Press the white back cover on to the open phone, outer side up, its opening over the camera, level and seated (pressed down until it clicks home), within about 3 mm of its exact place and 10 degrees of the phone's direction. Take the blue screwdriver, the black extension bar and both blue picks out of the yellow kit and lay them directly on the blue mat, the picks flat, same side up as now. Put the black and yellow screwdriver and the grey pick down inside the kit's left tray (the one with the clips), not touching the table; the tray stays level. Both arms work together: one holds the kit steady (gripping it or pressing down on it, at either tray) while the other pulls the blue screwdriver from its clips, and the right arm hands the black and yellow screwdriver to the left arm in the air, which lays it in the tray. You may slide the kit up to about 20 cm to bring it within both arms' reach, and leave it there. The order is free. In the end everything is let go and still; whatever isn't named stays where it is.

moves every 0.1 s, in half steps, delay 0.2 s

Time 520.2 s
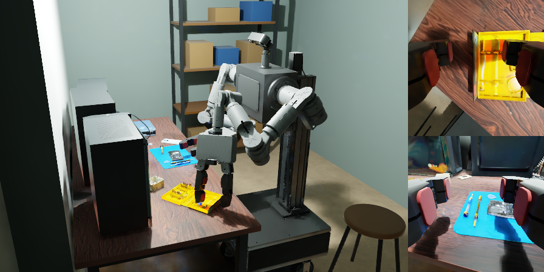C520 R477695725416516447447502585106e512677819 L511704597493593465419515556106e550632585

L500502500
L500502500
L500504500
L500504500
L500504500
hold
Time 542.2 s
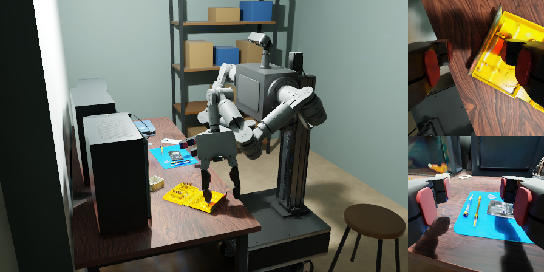C520 R477695725416516447447502585106e512677819 L522705609511593465402515509106e543631597

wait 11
L504500501500494500500
L506500502500488500500
L507500503500480500500
L508500507500474500500
L507500509500474500500
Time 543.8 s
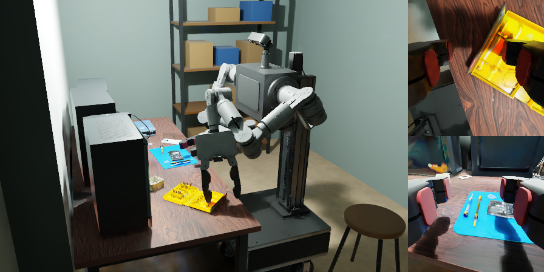C520 R477695725416516447447502585106e512677819 L523705610514593466401515502106e543631598

L507500509500474500500
L504500508500476500500
L500500506500480500500
L494498511500480500500
L491498514500480500500e494502521
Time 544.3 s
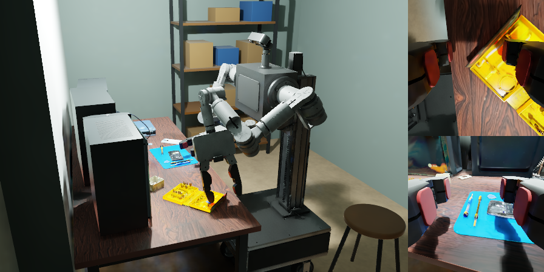C520 R477695725416516447447502585106e512677819 L524705612522593470404515479106e542631601

L492500510500486500500e495506519
L495500509500488500500
L494500511500486500500
L493500512500486500500
L495500509500488500500
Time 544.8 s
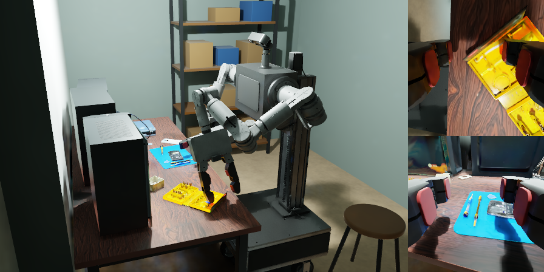C520 R477695725416516447447502585106e512677819 L523705615526593474408516465106e541631605

L495500509500490500500
L495500509500490500500
L495500507500490500500
L496500505500492500500
L495500507500492500500
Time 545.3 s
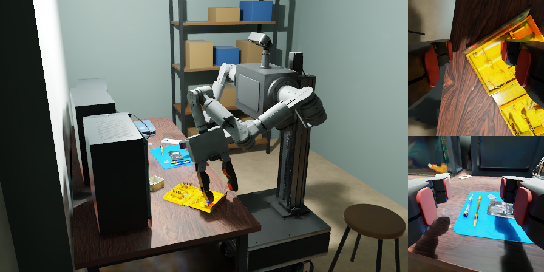C520 R477695725416516447447502585106e512677819 L521705617529593477413516454106e540632610

L496500505500494500500
L496500505500494500500
hold
L499500502499496502500
L499500504
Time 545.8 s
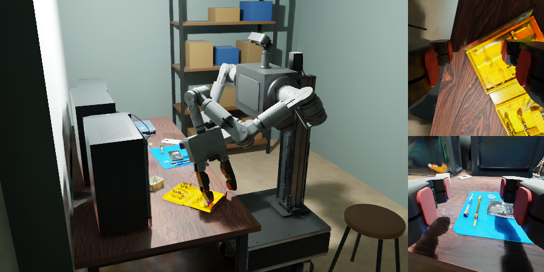C520 R477695725416516447447502585106e512677819 L521705618531593479416516449106e539632612

L497500503500496500500
L497500503500494500500
L497500503
L497500503500496500500
L498500506500494500500
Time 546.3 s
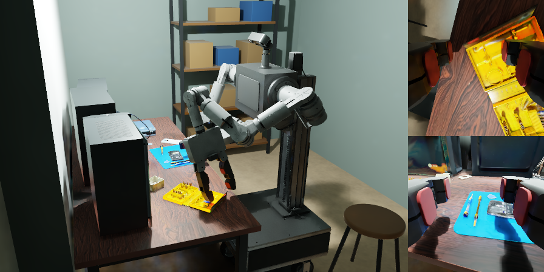C520 R477695725416516447447502585106e512677819 L520705619531593480418515446106e539633614

L498500506
L497502503500496500500
L497502501
hold
hold
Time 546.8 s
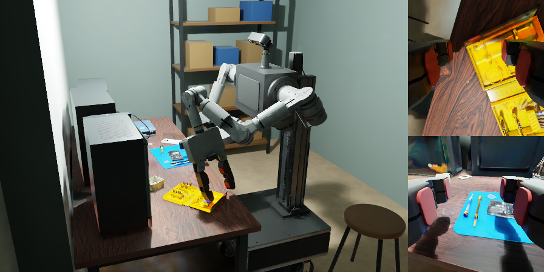C520 R477695725416516447447502585106e512677819 L520705620532593481420515442106e539633616

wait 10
L501500503
L500500504
L500500504
L500500506
L500500506
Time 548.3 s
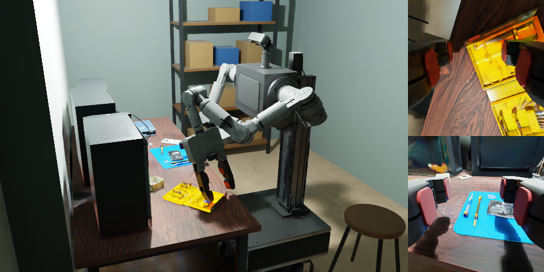C520 R477695725416516447447502585106e512677819 L519705621532593481420515442106e539633617

L500500506
L499500504
L499500504
L498500506
L498500506
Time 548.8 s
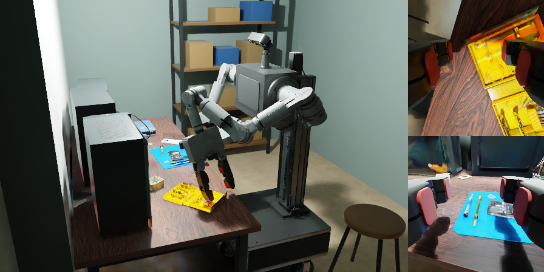C520 R477695725416516447447502585106e512677819 L519705622532593481420515441106e539633618

L499500504
L497500503
L496500505
L497500503
hold
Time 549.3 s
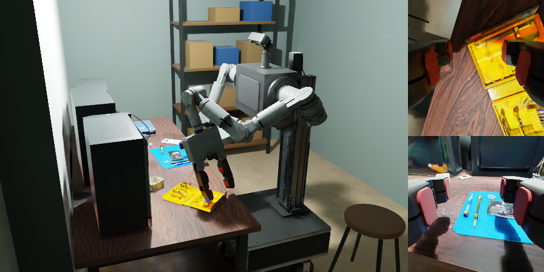C520 R477695725416516447447502585106e512677819 L519705623532593481421515441106e539633619

L497500503
hold
hold
hold
hold
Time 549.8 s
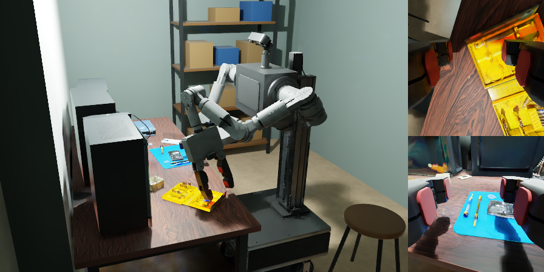C520 R477695725416516447447502585106e512677819 L519705623532593481421515441106e538632619

hold
L500500500
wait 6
L500498500
L501496498
L503496499
L503496499
L501496498500504500500
L501496496
L503496497500504500500
L503496497498506499500
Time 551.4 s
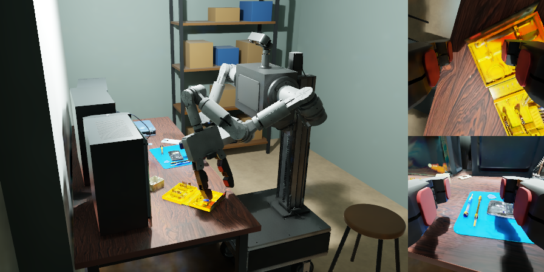C520 R477695725416516447447502585106e512677819 L518704624531593481419516443106e538632619

hold
L501498496500504500500e499496487
L502498494500506500500e500496483
L503498497500506500500
L501498496500506500500
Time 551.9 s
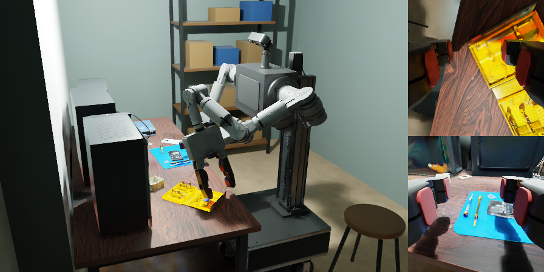C520 R477695725416516447447502585106e512677819 L519704623531593479416516448106e538632619

L502500494500508500500
L502500494500508500500
L504498495500506500500e500494483
L504498495500506500500e499492480
L501498496500508500500
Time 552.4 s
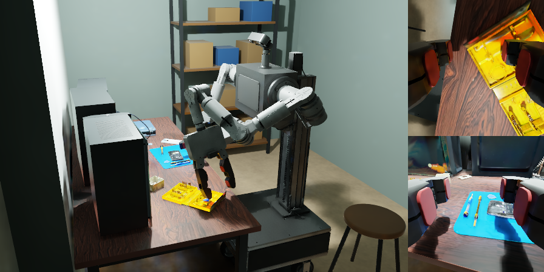C520 R477695725416516447447502585106e512677819 L519703622529593477413516453106e539633617

L501498496500506500500
L501500496500506500500
L502500494500508500500
L502498494500508500500e500492483
L502498494500506500500e499488480
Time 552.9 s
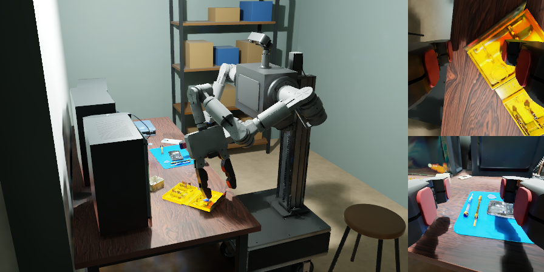C520 R477695725416516447447502585106e512677819 L520703621527593476410516460106e539632614

L501500496500506500500
L501500496498508499500
L500500494499508502500
L500500494499508502500
L502500494500508500500
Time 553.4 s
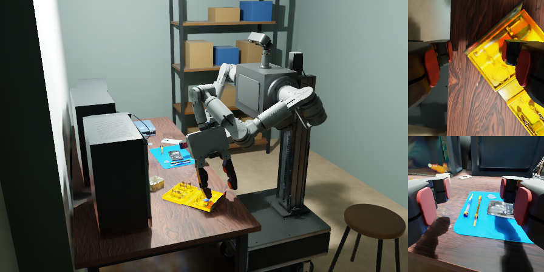C520 R477695725416516447447502585106e512677819 L520703620525593473407516467106e539631612

Le499488487
L501498496500504500500e499488487
L501498496498506499500
L502500494498506499500
L500500494500508500500
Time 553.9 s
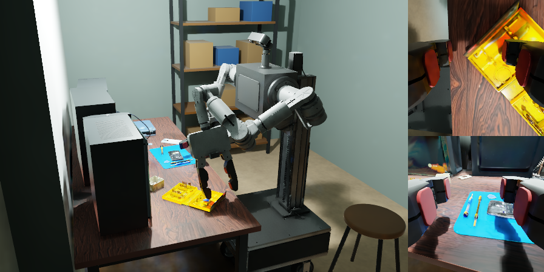C520 R477695725416516447447502585106e512677819 L521703619523593472405516473106e539631609

L500500496500508500500
L501500496500508500500
L502500494500508500500
L500500494500508500500
L500500494500506500500e500494487
